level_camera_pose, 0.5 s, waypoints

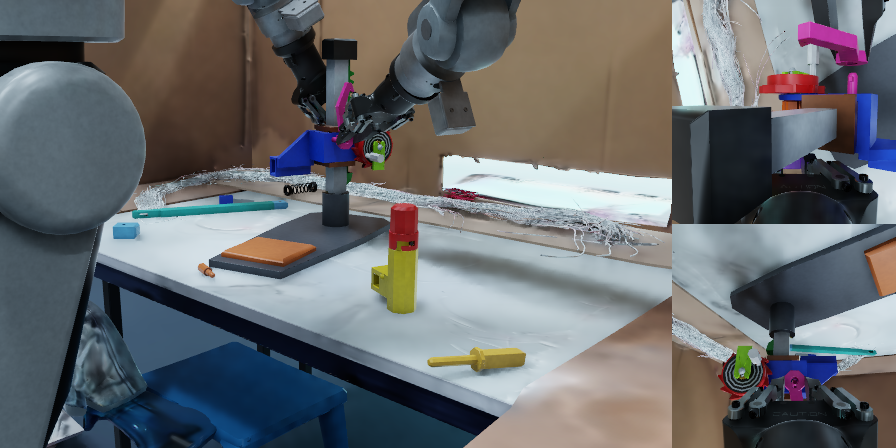R 17 121 998, -44 51 74, -87 -1 -50, 24. L 19 139 1124, 45 86 26, -74 52 -44, 20. Camera 272, 0 24 97, 100 -1 0
R504530500456551574413499450024 L505535531545586526426552456020

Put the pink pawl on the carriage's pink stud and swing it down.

R503531501456550575414500449000 L505535531545586526426552456000
